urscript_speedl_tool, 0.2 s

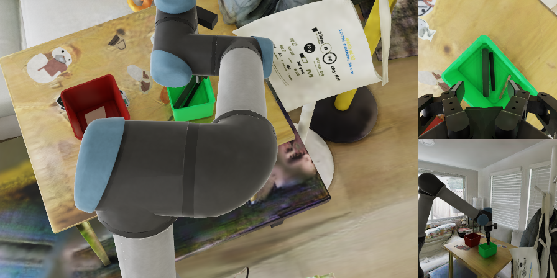R -53 1110 682, 3 100 4, 88 -1 -48, 62. Camera 1744, 0 91 42, 100 0 0

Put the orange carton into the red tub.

speedl(in_tool([0.003, 0.000, -0.038, 0.00, 0.00, 0.00]), a=5)
rq_move(30)
